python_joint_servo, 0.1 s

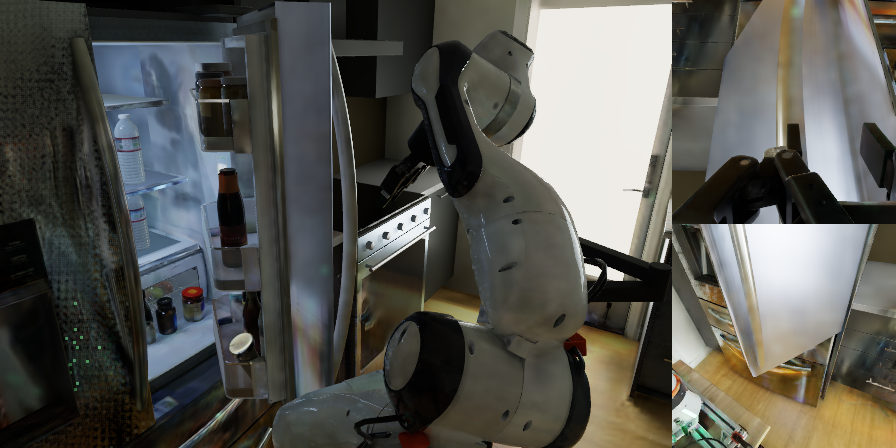R joints -22 -60 -30 -115 4 82 -53, 133 -245 521, 59 11 -80, -18 98 0, 41. Camera -406 456 789, 65 -68 -34, -72 -69 0
arm.servo_j([-0.386, -1.045, -0.526, -2.003, 0.068, 1.434, -0.931])
arm.gripper.move(0.041)

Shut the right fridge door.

arm.servo_j([-0.176, -0.926, -0.666, -1.857, 0.084, 1.393, -1.096])
arm.gripper.move(0.029)
